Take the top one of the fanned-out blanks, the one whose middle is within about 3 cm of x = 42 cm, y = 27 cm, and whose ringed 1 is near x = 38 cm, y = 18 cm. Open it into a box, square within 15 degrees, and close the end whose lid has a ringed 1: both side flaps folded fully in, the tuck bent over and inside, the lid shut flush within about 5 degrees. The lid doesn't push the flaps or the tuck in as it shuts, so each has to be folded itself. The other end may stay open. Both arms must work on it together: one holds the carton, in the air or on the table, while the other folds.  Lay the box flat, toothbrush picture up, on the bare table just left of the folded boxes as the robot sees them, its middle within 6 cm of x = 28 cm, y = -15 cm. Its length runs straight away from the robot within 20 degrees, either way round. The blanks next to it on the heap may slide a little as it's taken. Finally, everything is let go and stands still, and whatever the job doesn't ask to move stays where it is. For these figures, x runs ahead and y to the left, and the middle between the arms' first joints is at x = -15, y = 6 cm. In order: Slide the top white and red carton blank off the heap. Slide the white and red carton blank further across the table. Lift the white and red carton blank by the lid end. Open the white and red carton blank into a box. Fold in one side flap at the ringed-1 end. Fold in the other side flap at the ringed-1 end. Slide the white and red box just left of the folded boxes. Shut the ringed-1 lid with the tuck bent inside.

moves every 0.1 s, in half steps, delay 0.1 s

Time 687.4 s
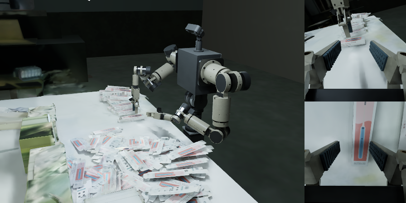C520 R470698730496600495467504594054e491649787 L498686695452524584587525543053e595682603

R480498484495496509492e508508494
R481498483496494511495
R486500491497496508500
R486500491497498508492
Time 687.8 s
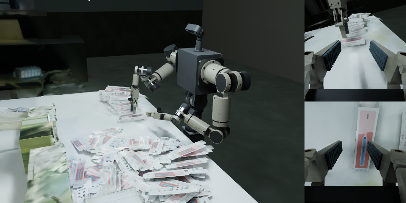C520 R466698727489599491464505593047e492650787 L498686695452524584587525543053e595682603

R480498484496496511492
R480498484496496511495
R486500491497498508500
R487500489495496507493
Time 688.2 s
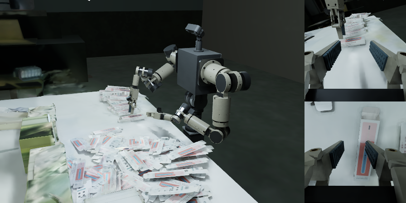C520 R462698724482598488462505592040e492650787 L498686695452524584587525543053e595682603

R480500484495496509493
R478500486496496511495
R486500491497496508500e510508495
R486502491497496508492e510510495
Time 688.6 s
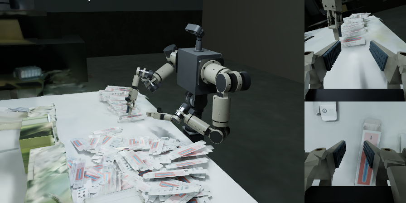C520 R457697721476596484459505591034e493651788 L498686695452524584587525543053e595682603

R483502483497496509492
R480502484496496511495
R486502491497498508500
R486504491498498506493
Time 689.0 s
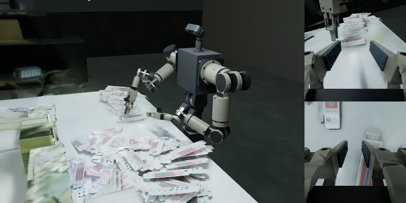C520 R454698718470593480456505590027e494653788 L498686695452524584587525543053e595682603

R480504484496496511493
R479506486496494511495
R488506492498496506500
R486506491497498508494
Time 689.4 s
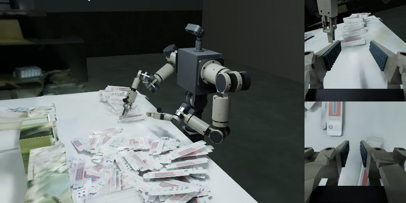C520 R450698715464590477454504588021e494654789 L498686695452524584587525543053e595682603

R480508484496496511494
R481510487496496511495e512516502
R488506492498498506500e513512500
R491508490498498506494
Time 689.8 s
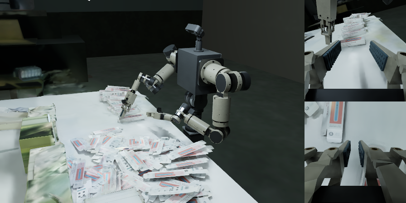C520 R446700712458587473451503587015e496656790 L498686695452524584587525543053e595682603

R483508488497496509495
R484510490497496508500
R486510491497498508500
R488510492497498508500
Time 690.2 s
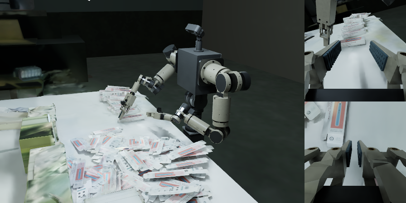C520 R443701710454583470449503586010e497658791 L498686695452524584587525543053e595682603

R488508492498498506500
R490508492498498506500
R491506495
R491506495499498504500
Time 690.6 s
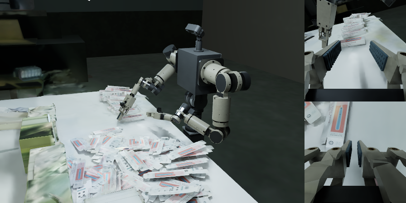C520 R440703708450581468448502585010e498659792 L498686695452524584587525543053e595682603

R492506493498498506500
R494506498
R494504498499498502489
R495504496499498504489
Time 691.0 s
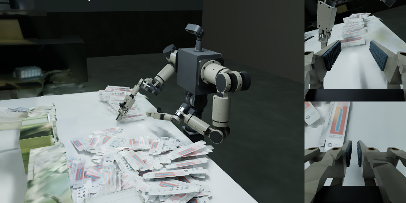C520 R439704707449579466447502585007e498660792 L498686695452524584587525543053e595682603

R495504496
R495504496499500502500
R495502496
R496504499499498502500
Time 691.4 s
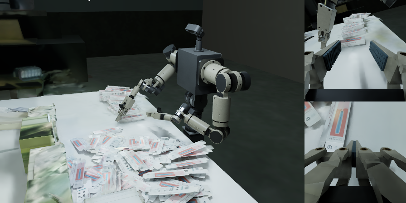C520 R438705706447578465446501584000e498660793 L498686695452524584587525543053e595682603

R496502499
R496502499499500502500
R497502497
R499504497499498502500
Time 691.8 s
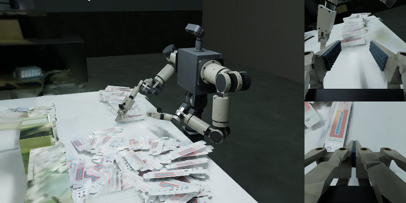C520 R437705705446577464446501584000e498660793 L498686695452524584587525543053e595682603

R499502497
R496502499
R496502499499500502500
R497502497
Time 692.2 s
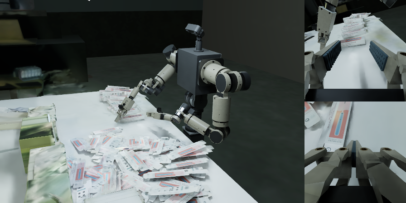C520 R436706705446576463445501584000e498660793 L498686695452524584587525543053e595682603

R497504497499500502500
R496502499499498504500
hold
hold
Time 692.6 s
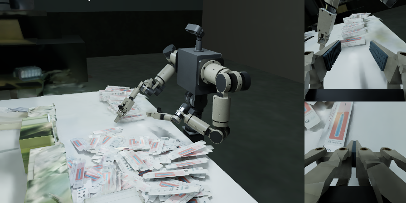C520 R436706704445574462445501583000e499661793 L498686695452524584587525543053e595682603

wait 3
R497510490
R495518483
R493518483
R496512488
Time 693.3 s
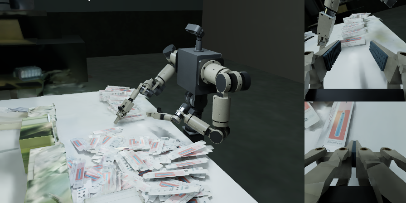C520 R435709702445574462444501583000e499661792 L498686695452524584587525543053e595682603

R503512492
R506516489
R508512488
R508504490
